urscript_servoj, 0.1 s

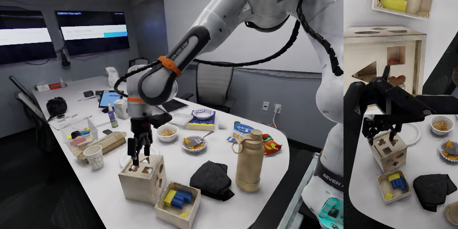R joints -25 40 52 -117 -21 139 4, 504 300 193, -16 25 -95, -51 81 30, 87. Camera 32 516 603, 71 -57 -42, -66 -75 -10
servoj([-0.4405, 0.6967, 0.9132, -2.0418, -0.3735, 2.4262, 0.0745])
rq_move(0)

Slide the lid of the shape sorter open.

rq_move(12)
